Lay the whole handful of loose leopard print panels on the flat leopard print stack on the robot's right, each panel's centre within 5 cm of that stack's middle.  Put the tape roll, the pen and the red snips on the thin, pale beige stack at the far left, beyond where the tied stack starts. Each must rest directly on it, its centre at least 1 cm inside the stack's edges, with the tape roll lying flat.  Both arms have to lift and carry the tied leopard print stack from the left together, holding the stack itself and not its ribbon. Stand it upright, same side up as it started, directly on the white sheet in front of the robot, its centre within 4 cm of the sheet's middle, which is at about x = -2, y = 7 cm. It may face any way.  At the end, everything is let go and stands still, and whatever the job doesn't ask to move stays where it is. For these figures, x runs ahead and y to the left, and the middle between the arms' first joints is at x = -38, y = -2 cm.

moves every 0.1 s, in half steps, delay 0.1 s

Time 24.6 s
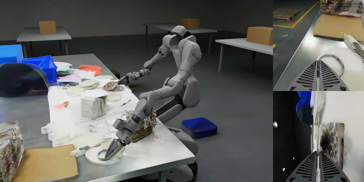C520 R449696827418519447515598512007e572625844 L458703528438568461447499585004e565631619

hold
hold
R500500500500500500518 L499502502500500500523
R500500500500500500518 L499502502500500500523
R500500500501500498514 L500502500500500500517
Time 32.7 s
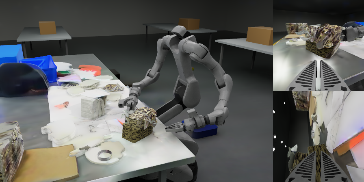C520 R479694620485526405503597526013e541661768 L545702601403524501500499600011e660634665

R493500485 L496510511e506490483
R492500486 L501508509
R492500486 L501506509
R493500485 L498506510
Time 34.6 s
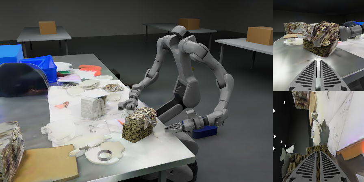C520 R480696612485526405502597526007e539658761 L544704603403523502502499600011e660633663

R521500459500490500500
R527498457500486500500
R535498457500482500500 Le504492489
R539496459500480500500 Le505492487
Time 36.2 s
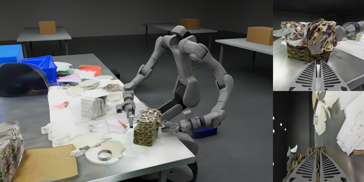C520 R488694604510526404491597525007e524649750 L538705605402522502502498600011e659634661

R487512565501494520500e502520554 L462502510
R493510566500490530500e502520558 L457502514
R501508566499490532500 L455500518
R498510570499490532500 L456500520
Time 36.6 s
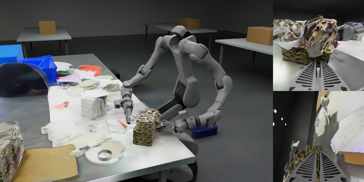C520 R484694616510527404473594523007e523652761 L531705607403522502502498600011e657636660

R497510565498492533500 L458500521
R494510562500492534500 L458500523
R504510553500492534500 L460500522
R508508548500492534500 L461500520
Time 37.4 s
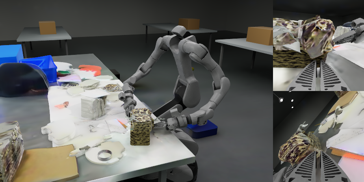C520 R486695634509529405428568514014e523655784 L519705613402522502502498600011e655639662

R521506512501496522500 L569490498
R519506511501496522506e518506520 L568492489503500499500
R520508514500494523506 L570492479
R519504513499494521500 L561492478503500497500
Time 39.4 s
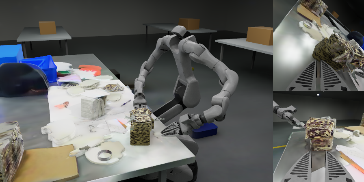C520 R503695641505531405400498494045e530654801 L535691571415549520484440578011e643610618

L449470464519498490500
L456470469514498492509
L460472475510498495509
L465474479508498496506
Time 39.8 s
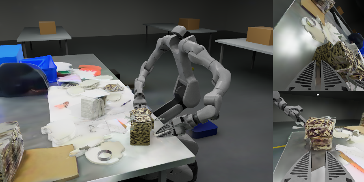C520 R503696642505531405400499495045e530654801 L527689566420553527478432569016e627603607

L471476481507498498500
L476476485
L480480486504500501500
L486490493505500498500
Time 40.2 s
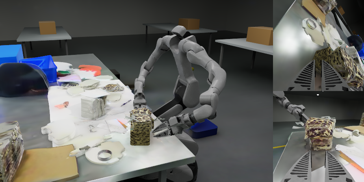C520 R503696642505531405400498495045e530654801 L523687564421554529476429566019e618601604

L483482487
L484486490503500499500
L488494493505500498500
L484484490
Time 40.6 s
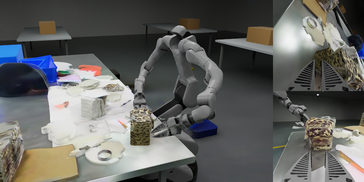C520 R503696642505531405400498495045e530654801 L521687563422555531474427564019e613600603

L490484492
L499496497
hold
hold
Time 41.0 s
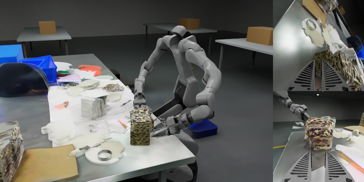C520 R503695642505531405400498495045e530654801 L520685562421554531475427563019e610600602

hold
hold
R498502482 L487502506505498498496
R499504463500504500500 L472506513510494497500
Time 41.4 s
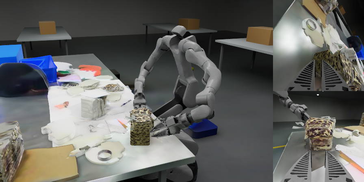C520 R503696641504531405400499495045e530655800 L519685562422554531474426562019e610600602

R500504453 L461504513511492500493
R506508453501504498500 L459502519513494500500
R502506454 L459502519513496500500
R505506453500504500500 L458500516512494502500
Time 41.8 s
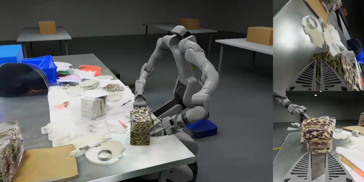C520 R502696633501531405400499498045e531657794 L513687565422553532470422555011e607602602

R502506454 L465502519508496503500
R505506457 L475504527506498502500e509508503
R502504467 L488506527
R503502475 L502508522
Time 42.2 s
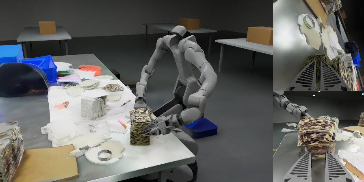C520 R502697625499530405400499500045e532658786 L507687569420551532469419551011e606605602

R504502478 L504504523
R502502477 L505508527
R502492482 L506502525
R505482487 L505492527
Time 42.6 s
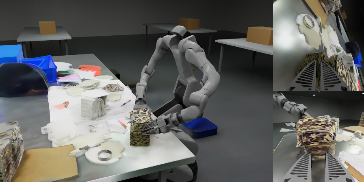C520 R502698621499531405400499501045e531658782 L507686570420551530469421552010e611605603

R506464489 L504476529507502498500e513480500
R506446489e500500496 L503462527507502498500e513472499
R502426488e498500495 L506458519
R505422487 L504456518
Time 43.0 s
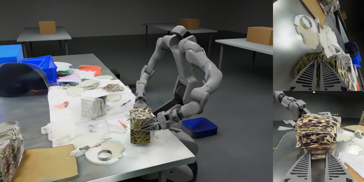C520 R502694622499534406400499501046e531658782 L507680572420551530468420552009e614602603

R509444488 L503476520
R507462488 L503494520
R504468489 L503500520
R504468489 L501500520
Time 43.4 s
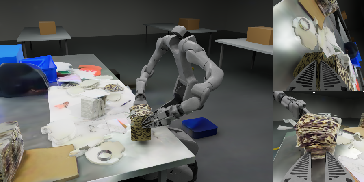C520 R502690621499534406400499501046e531658782 L507675572420552530468421552009e615600603

R502468488 L499500519
R503468486 L499500519
R503468486494498500500 L499500519
R503468486494498500500 L499500519
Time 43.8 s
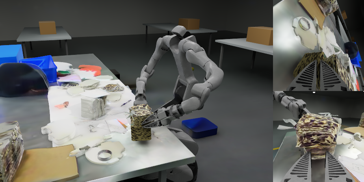C520 R502690622499534406400499500046e530658783 L507675572420552530468421552009e616600603

R503466510494498500500 L500498540
R503466533494498500500 L500498564
R504474553 L502508586506504500500
R506482564 L507514596507504498500e557526525
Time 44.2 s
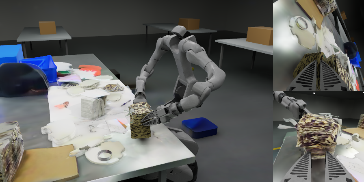C520 R501688627499534406400498500046e530657787 L506674577420552529468421552009e621603605

R505478551 L506508583506504500500e546504519
R505476549494500498500 L509512580
R505472557494500500500 L507510586
R504470548494498500500 L503506578e538498518
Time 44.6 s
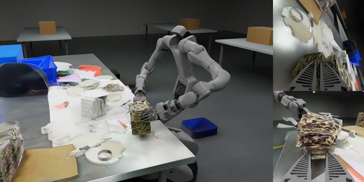C520 R501689640499535406400498501046e532655799 L506674590420552530468421552009e630606609

R505472549492498499500e518488549 L505504580504502500500e538484514
R505470557492498499500e524484556 L506504588
R510478548494498500500 L509508580505504498500
R510476548494498500500 L506504581505504498500
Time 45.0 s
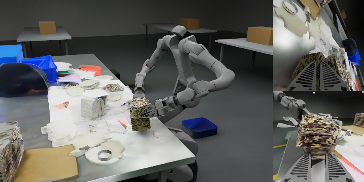C520 R500689652499534406400498500046e535652811 L506675603420552529468421552009e638607613

R505470557492498499500 L502496588e532498518
R505472549494498498500 L503498580506504502500e526496516
R507476550 L506502581506504500500
R505474557494500500500 L504498589
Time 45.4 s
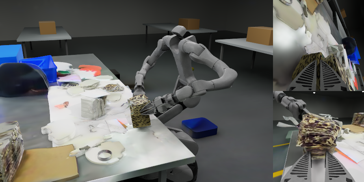C520 R500689665499535406400499500046e537646821 L506675615420552530468421552009e643607617

R506474547492500499500 L503496580
R508474548494498500500 L502496582
R505474557494498500500 L501496590
R505476549494498500500e517464536 L504496582
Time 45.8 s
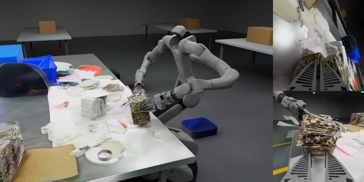C520 R500688677499534406400498501046e539638831 L505675627420552530468421552009e647609620

R505476549494498498500e519464535 L504496582
R506480558492500497500 L503496591
R507482550494500498500 L503494584504504500500
R508492548 L503504584504504501500
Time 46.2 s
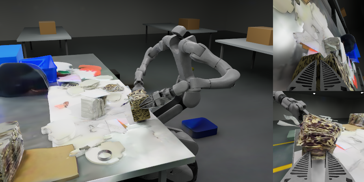C520 R499688689499534406400498500046e541629838 L505675639420553529467421552009e650611624

R503500555494498500500 L504516589506504502500
R503512531494498500500e531510503 L506530566506504500500
R501516503494500500500e540544485 L504534536504504500500
R506514489492502497500 L502528522
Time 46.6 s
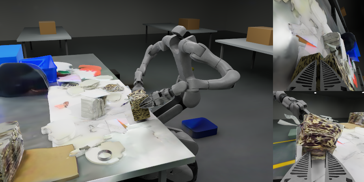C520 R499692699500534406400497499046e544625841 L505680648420552529467421552009e652615627

R505514491 L504522529506504500500
R505512491 L505518532506504502500
R504508489 L504518529506506502500
R504498501 L503508516506506500500
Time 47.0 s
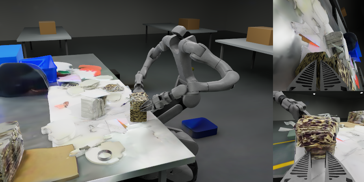C520 R499697698499533406400498500046e548631839 L505685648419552529468421552009e651617627

R503494514 L505502508504506500500
R504496523e514492507 L506500500
R504498525e516494508 L504500484
R508492535 L512484474
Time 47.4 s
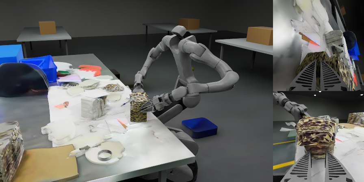C520 R499696701499531405400497500046e549630840 L506686648420551532469420551010e650616626

R508488543 L520474475
R508490543 L525480484
R506496525e518490509 L517492494
R503498520e526500503 L515492495
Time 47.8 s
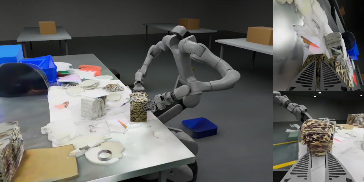C520 R499693708499530405400497500046e550624843 L508682643420551532469420552010e652614626

R511506523 L516488491
R511506523 L514490492
R506498519 L513492494
R503498514e526506499 L510492495
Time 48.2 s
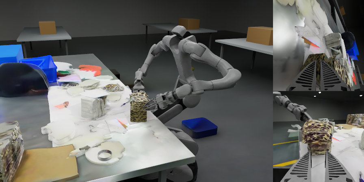C520 R500692712499531405400497500046e553623845 L511680641420551532469420552010e654612627

R501498513e533516497 L508494496
R508508514 L508494496
R508506514 L508494495
R504502512 L508494495
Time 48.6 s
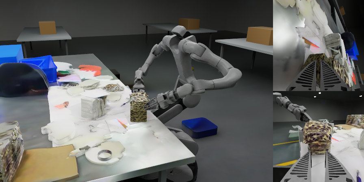C520 R500691714499531405400497500046e556624845 L512679640420551532469420552010e654611627

R504500508e521512495 L505496498
R503500503e522516493 L504498501
R504508501
R504506501
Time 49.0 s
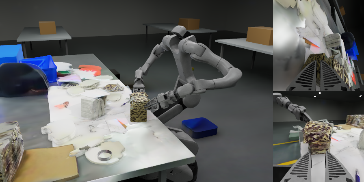C520 R500691716499531405400498500046e559624844 L513678640420551532469420551010e655610628

R502506501
R502506501
R502504501
hold
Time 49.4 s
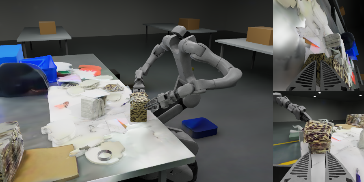C520 R500691716499531405400498500046e559624845 L513678640420551532469420551010e655610628

hold
R496494528501504498500 L500478500492504504500
R493486559500510500500 L503458499484510509500
R503486567499510497500e550468516 L504456501481512512500
R509492567500512496500e558476511 L503458503481512512500
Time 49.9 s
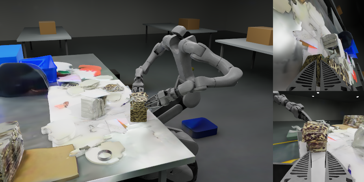C520 R498689723496531405400497504046e562620846 L513672639419550532475422558010e656609629

R500488570497514497500 L503456503481512512500
R503488567497512497500 L504458501483512511500
R499486568499512497500 L500458504481512510500
R497482571499512497500 L495458507479512511500
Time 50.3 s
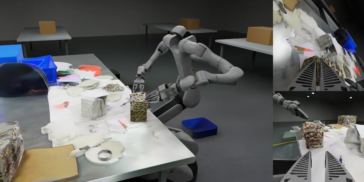C520 R497686736488531406401497511046e572616848 L514664640418547533487429569010e659609631

R499484568499512497500 L494460511481512512500
R496484569498514499500 L486466520483512513500
R495482571498514499500 L481468529480512514500
R494482568498512499500 L478470532480512514500
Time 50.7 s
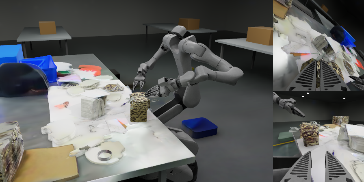C520 R496683750481531407402498519046e581611849 L513657643417545534499439579010e659610632

R494482568498512499500e539490493 L468476540483512513500
R491480571498514499500e539492491 L462482552483512513500
R490480569497514501500 L460482551480510514500
R492480569497512501500 L460486551482510515500
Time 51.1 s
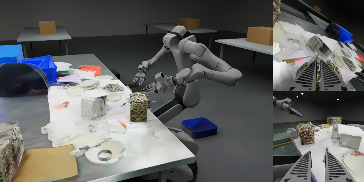C520 R495680764474530408404499527046e588609848 L507654652417543536511449586010e657613631

R491480571497512501500 L457490554483510513500
R490482569500512500500 L457490552483510511500
R490480569500512500500 L457488554483510513500
R491478571497512501500 L456488556483510513500
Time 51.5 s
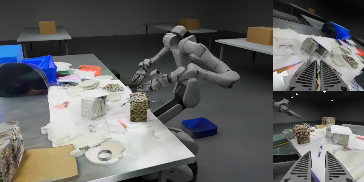C520 R493677777467530411406499535046e593607847 L500654663417541537520460590010e651616627

R492480569499512502500e523500489 L459486553483510513500
R494488540499508502500e516502491 L457488552483510513500
R495494513 L456488556483510513500
R496496500 L455486552483510513500
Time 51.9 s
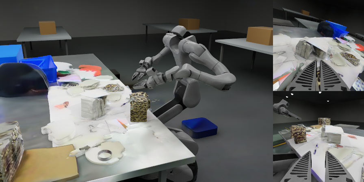C520 R493674788461530413408499540046e596606846 L492654675417539539529472591010e642618621

R496494500 L455486552483510513500
R496494500 L453488553482508515500
R496494500 L454488549484508513500
R497496501 L453490547485508512500
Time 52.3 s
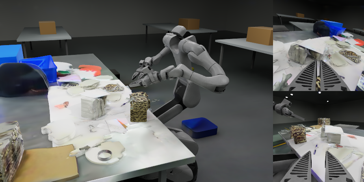C520 R493674788461529413409499540046e596606846 L485655688417538541537483591010e628619613

L449496545485506512500
L449494539485504512500
L450502537488504509505
L449510541492504505505
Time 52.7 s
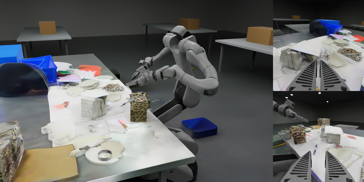C520 R492674788461529413409499541046e596606846 L478658699418539542542492590011e611624610

L452510538492502505500
L452516538492500504509
L455526541496500500508
L458526538496498499505
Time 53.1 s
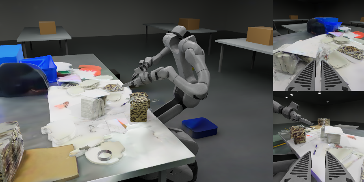C520 R492674788461529413409499541046e596606846 L470664708419540542544497590019e597635615

L459530536496498499509
L458534540496500499508
L461534537499498497505
L461534537499498497509
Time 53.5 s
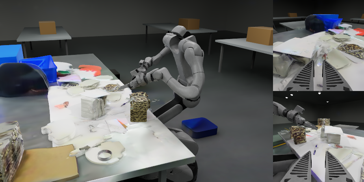C520 R492674788461529413409499541046e596606846 L464672717420543541544497590028e586642622

L461538541497500497509
L463536537496500499505
L463536537496498499509e459522547
L461536541497498497508e461520549
